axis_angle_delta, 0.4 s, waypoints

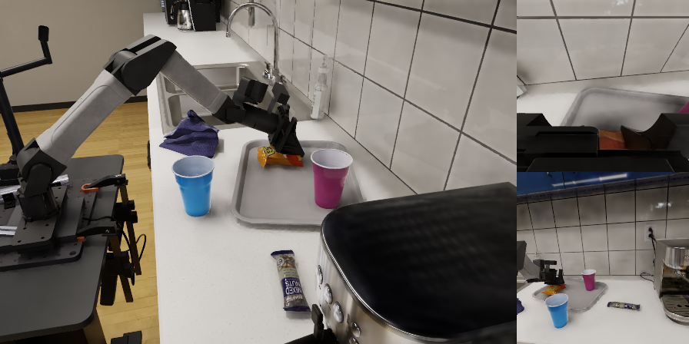R 620 164 42, 92 -13 -37, -14 -99 0, 73. Camera 269 -740 524, 22 84 -50, 97 -26 0

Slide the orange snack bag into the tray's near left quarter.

position: -2.0 0.0 0.4; rotation: 0.11 0.22 -0.97 6.4; gripper: 7.4
